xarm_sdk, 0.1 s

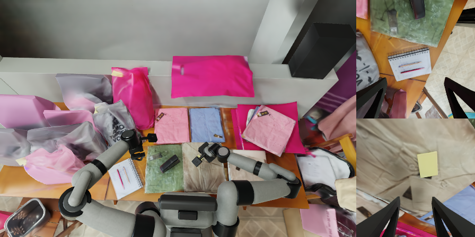R 337 -116 126, 10 1 -99, 72 69 8, 47. L 276 252 289, -12 -5 -99, -93 -34 13, 87. Camera -100 22 1246, 52 3 -85, 5 -100 -1
right.set_servo_cartesian([336.9, -116.3, 126.3, 175.3, 3.4, 133.2])
right.set_gripper_position(448)
left.set_servo_cartesian([276.5, 252.5, 288.8, 172.4, -0.1, -69.6])
left.set_gripper_position(817)

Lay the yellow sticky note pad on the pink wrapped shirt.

right.set_servo_cartesian([338.3, -104.0, 130.2, 176.1, 3.0, 135.2])
right.set_gripper_position(508)
left.set_servo_cartesian([276.7, 252.6, 288.8, 172.4, -0.1, -69.5])
left.set_gripper_position(827)
